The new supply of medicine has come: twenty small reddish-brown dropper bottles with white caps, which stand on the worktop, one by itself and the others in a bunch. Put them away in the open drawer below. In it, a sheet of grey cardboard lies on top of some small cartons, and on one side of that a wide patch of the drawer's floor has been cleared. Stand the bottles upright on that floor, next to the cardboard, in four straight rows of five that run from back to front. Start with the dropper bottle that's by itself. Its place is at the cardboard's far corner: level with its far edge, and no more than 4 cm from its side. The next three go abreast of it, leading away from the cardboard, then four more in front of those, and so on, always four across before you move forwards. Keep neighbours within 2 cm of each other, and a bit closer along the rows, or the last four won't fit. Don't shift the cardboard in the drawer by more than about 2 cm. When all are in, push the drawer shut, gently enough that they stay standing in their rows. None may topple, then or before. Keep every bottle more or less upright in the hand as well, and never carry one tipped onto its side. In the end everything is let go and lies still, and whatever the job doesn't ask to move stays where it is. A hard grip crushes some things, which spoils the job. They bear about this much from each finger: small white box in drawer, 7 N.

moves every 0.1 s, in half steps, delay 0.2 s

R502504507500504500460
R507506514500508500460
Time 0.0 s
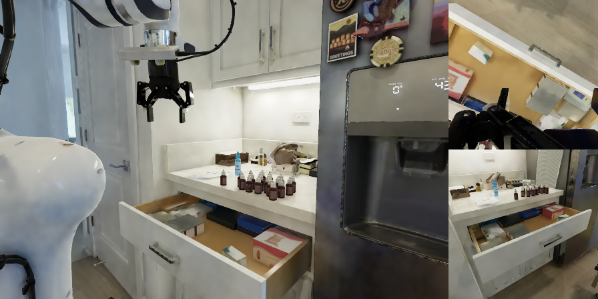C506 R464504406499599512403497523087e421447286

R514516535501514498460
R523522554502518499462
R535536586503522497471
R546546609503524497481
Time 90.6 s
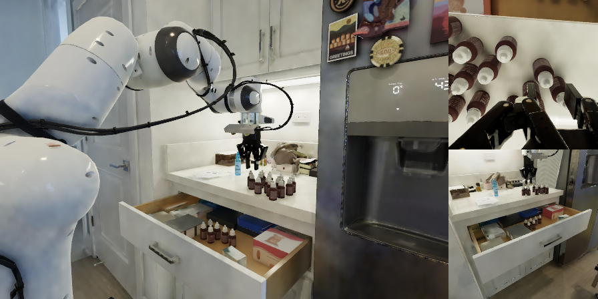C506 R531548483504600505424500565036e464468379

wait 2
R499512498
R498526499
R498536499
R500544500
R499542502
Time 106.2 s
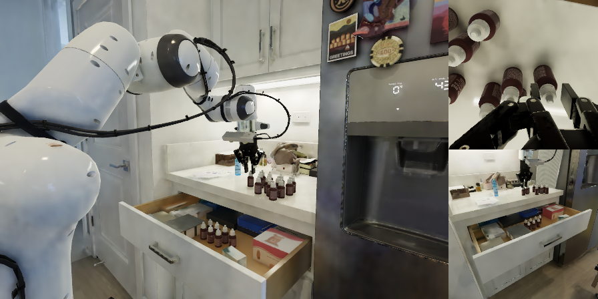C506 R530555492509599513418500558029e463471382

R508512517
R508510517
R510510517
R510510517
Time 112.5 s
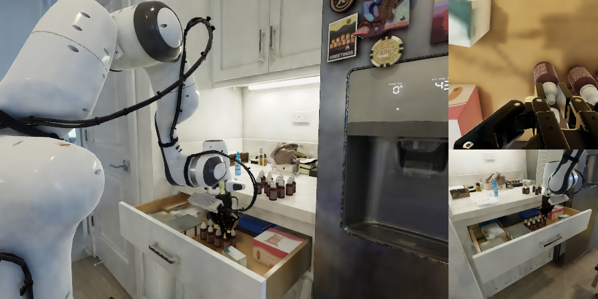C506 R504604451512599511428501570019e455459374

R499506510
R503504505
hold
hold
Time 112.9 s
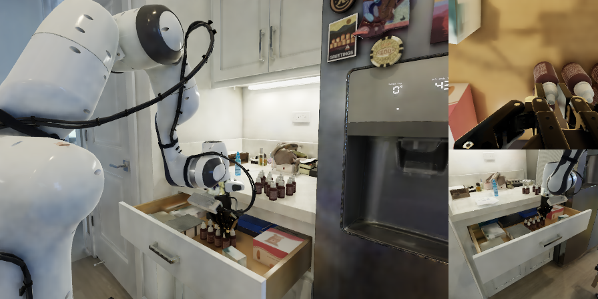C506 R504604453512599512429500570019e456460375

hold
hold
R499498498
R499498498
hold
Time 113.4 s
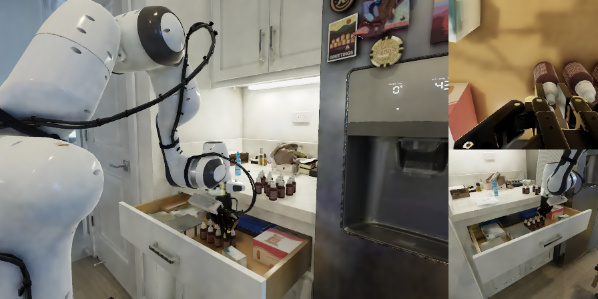C506 R504605453512599512429500570019e456460375

hold
hold
R499498498500500500514
R499498498500500500512
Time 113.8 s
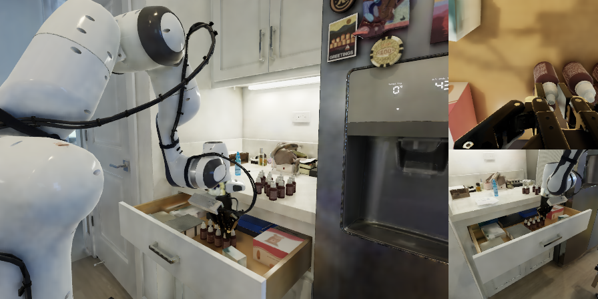C506 R504605453512599512428500570019e456460375

R499498498500500500512
R499498498500500500505
hold
hold
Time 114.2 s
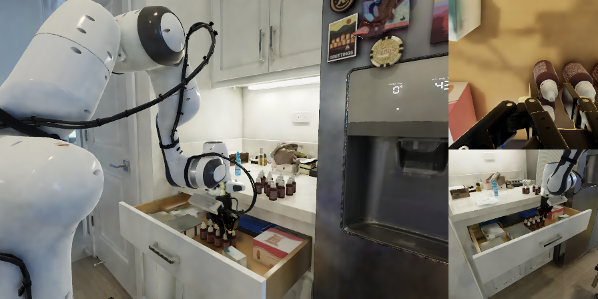C506 R504605453512599513428500570031e456460375

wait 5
R499490498
R499482498
R499458498
R497438495
R498406493
R495380488
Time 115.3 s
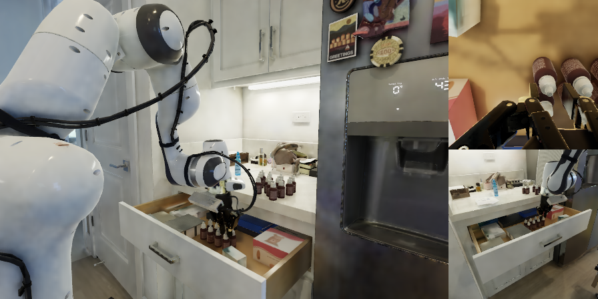C506 R505600454512598515428499570031e455457372

R501350488493500502507
R503330488491500504507
R518322494488500505500
R532320502486502507500
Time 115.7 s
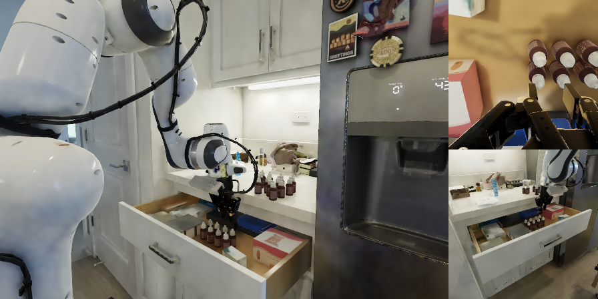C506 R505583455511598515429498570039e452451364

R560334516484502506500
R583350530483504508500
R612386546483504510500
R631418561483506510500
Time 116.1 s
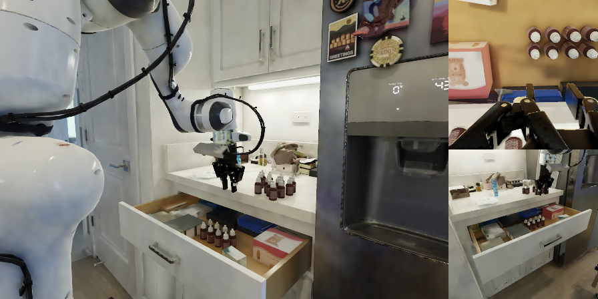C506 R510556456508599511429498571039e450446356

R633462568483506510500
R628498571483504510500
R600530562483504508500
R575546551486502507500
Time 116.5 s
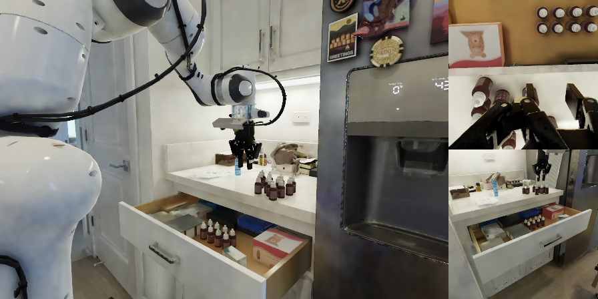C506 R526542462503600506431497572039e455451362

R549540536489502503500
R531526523491502502500
R520510511491502502500
R514502504494502500500
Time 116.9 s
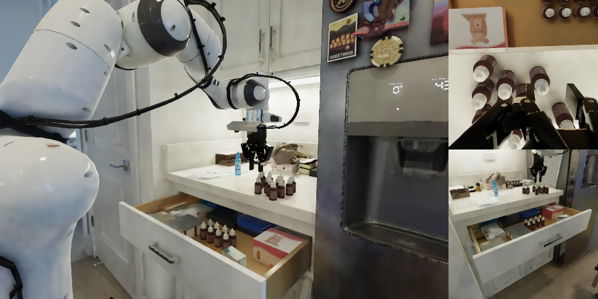C506 R533548468501600503431498573039e461459371

R512500501494502500500
R513504499494502500500
R513506499494502500500
R512508501
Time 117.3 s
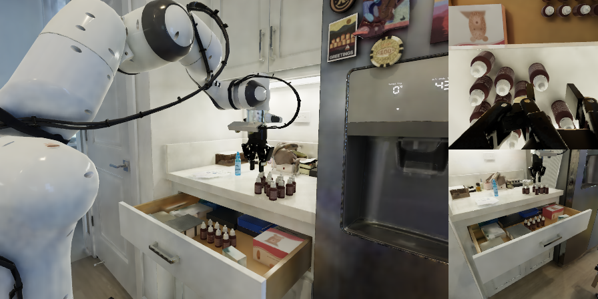C506 R534547468500600502431499572039e462461372

R510506501
R506502502
R502498501
R499496498
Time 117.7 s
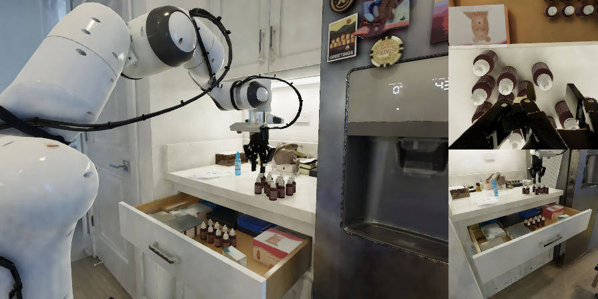C506 R535548469500600500431500573039e464463374

R499496496
R497498495
R497498495
R497498495
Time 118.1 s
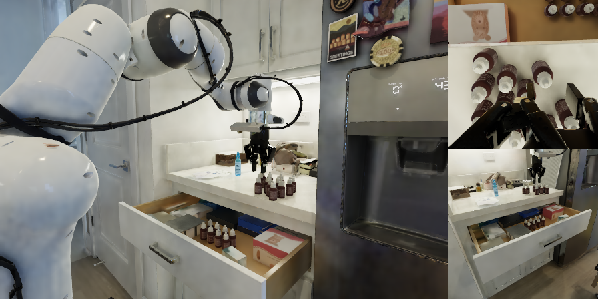C506 R535548469500600500431500573039e464463374

R497498495
R497498495
R497498495
R497498495
R495498497
R495498497
R495498497
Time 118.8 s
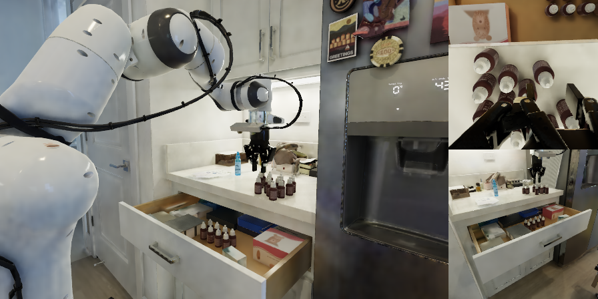C506 R536548469500600499432501573039e464463374

R495500497
R497500497
hold
hold
hold
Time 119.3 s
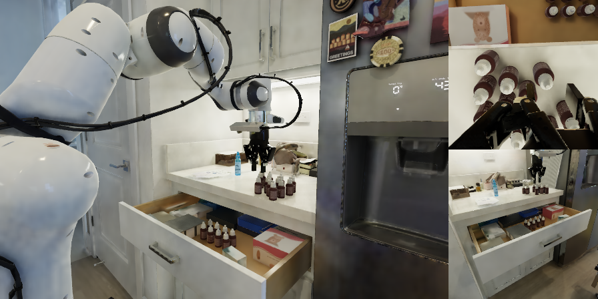C506 R535548468500600499432501573039e463463374

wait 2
R501514504
R501528504
R501538504
R504542507
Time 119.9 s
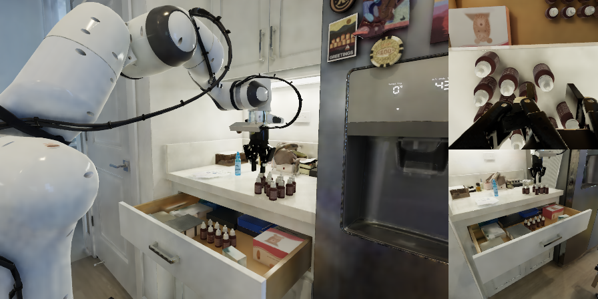C506 R535549467500600499432501573039e463462374

R508540510
R509536513
R511532513
R510530515
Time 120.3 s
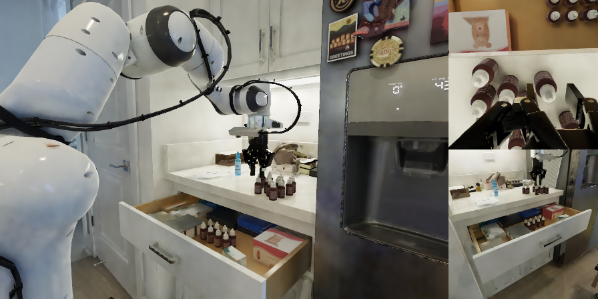C506 R534553466499600498432501573039e463462374

R510524515
R510518515
R512514518
R512512518
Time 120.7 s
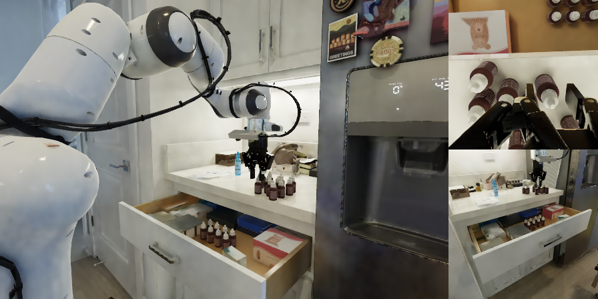C506 R534555466499600498432501573039e463463374

R512512518
R512512518
R510512515
R509508513
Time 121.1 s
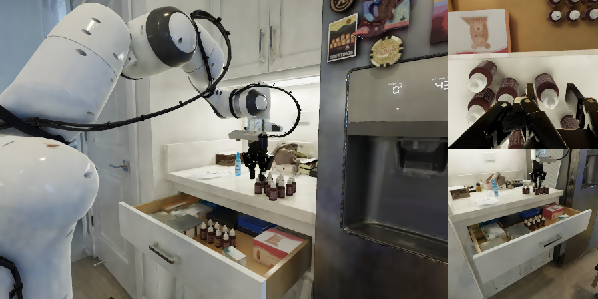C506 R534556467500600499432501573039e463463374

R506504510
R504498507
R503496505
R501496502
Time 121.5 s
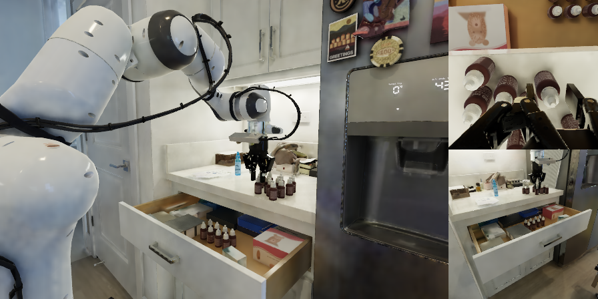C506 R535557468501600499432501573039e464464375

hold
hold
R499500496
R499500496
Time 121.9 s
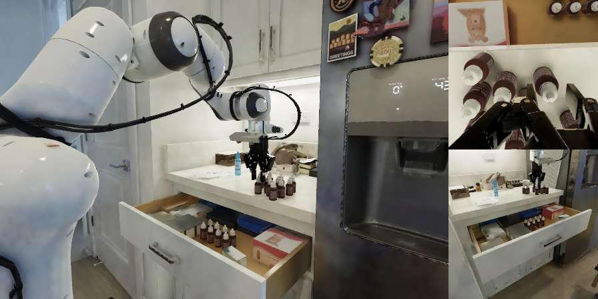C506 R535557469501600500432501573039e464464375

R499500496
R499500496
R497500497
R497500497
R497500497
R497500497
R496500499499500502462
R496500499501500502462
R498500499502500501465
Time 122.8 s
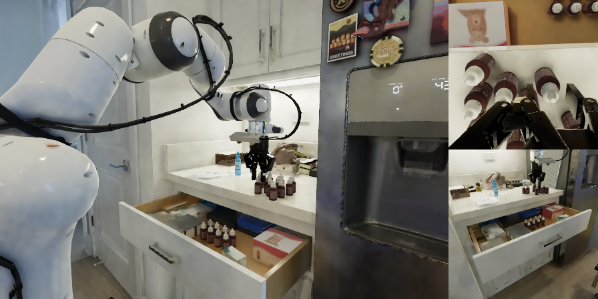C506 R535557468500600499432501573035e464464375

R500500500500500500475
R500500500500500500481
R500500500500500500481
R500500500500500500481
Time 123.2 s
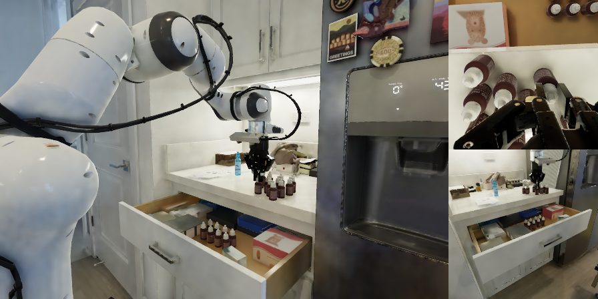C506 R535557468500600500432500573019e464464375

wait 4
R500496500
R500494500
R500480500
R500466500
R488450499
R476438498
R434446493
R395458491500498500490
R348480487
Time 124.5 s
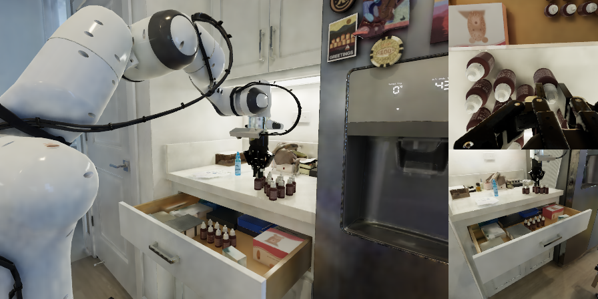C506 R534551469500600500432500573019e462462374

R317498479
R307520472499498496490
R308536468500498492490
R321564463503498490490
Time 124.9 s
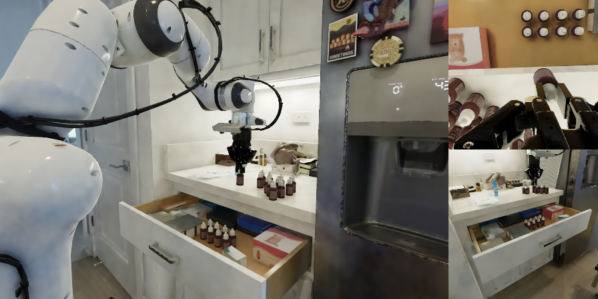C506 R510550471496600499431498572019e455456370

R334584462503498490490
R367616465502498492490
R393638467502496492490
R432646474504498493490
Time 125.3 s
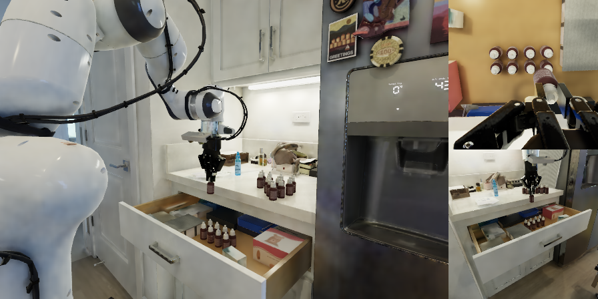C506 R483562469497600498430499571019e447451367

R463648482504498491490
R487634493504498491490
R499618502504498493490
R502596509504498493490
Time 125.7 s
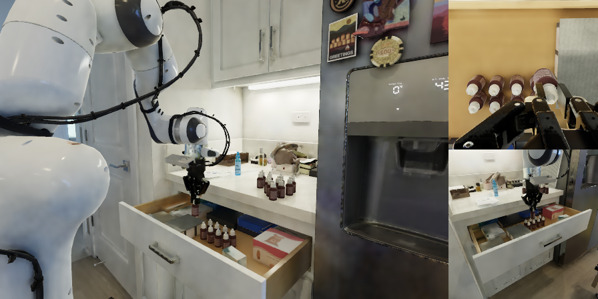C506 R474583465497600498429499570019e445454371

R503580513503498495490
R502562515503498495490
R502550517505498495490
R503540519505498495490
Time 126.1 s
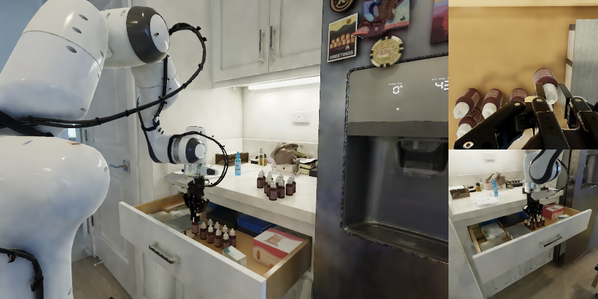C506 R474597464498600498429500570019e447459377

R503534519505498495490
R504528518505498497490
R504524518505498497490
R502516517505498497490
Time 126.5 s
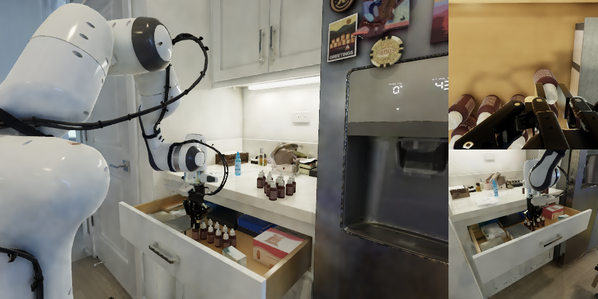C506 R475603465499600498429501570019e447462380

R502510517505498497490
R502506515505498497490
R502502515505498497490
R501502513505498497490
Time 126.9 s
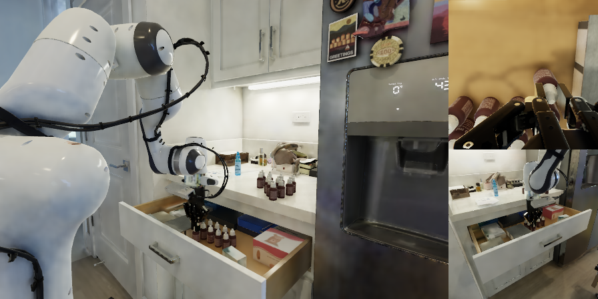C506 R475604465499600498429501570019e448463381

R501502513505498497490
R501502511
R500502506
hold
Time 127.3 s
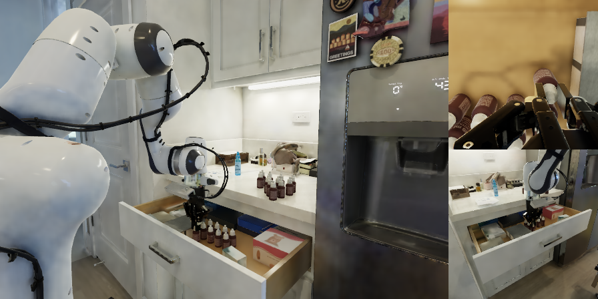C506 R475604467499600499428500570019e448463381

hold
hold
hold
hold
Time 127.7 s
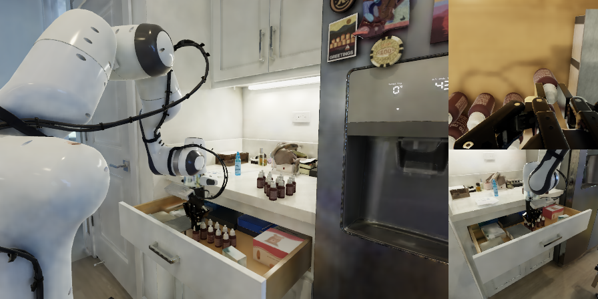C506 R475605467500600500428500569019e448464382

hold
hold
hold
R500500500500502500514
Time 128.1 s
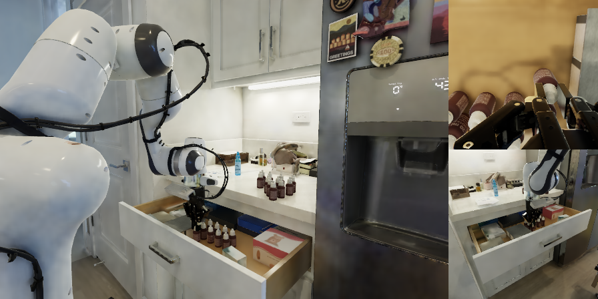C506 R475605467500600500428500569019e448464382

R501500498500502500510
R501500498500500500510
hold
hold
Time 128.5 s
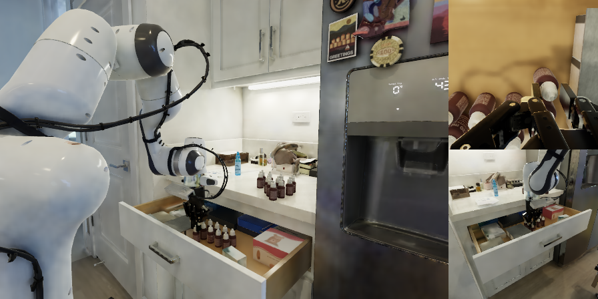C506 R475605467500600500428500570030e448464382

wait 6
R500492500
R500482500
R500458500
R501436498
R499396496
R499366489
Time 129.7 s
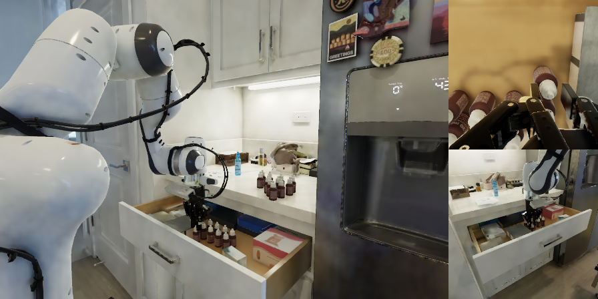C506 R475603468501600501428500569029e447462380

R511336482
R523318477
R548316473496496501500
R568322470496492501500
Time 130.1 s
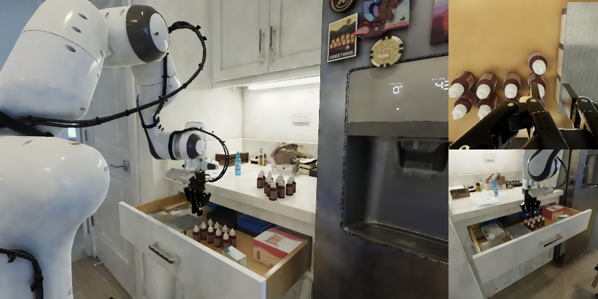C506 R477584470501600502428499569029e446456373

R596346467495484503500
R614366468493480502500
R634394469493478502500
R645416474495476503500
